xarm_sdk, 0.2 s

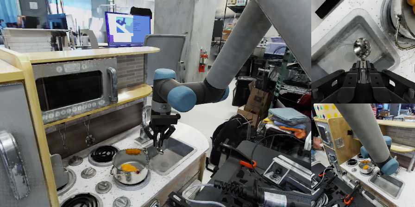R 624 -120 67, 5 0 -100, 62 78 3, 11. Camera 186 389 499, 62 -69 -36, -73 -68 4
arm.set_servo_cartesian([623.7, -120.0, 66.5, 178.1, 2.4, 141.6])
arm.set_gripper_position(108)

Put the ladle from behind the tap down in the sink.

arm.set_servo_cartesian([600.6, -130.6, 17.7, 179.6, -9.2, 119.6])
arm.set_gripper_position(0)
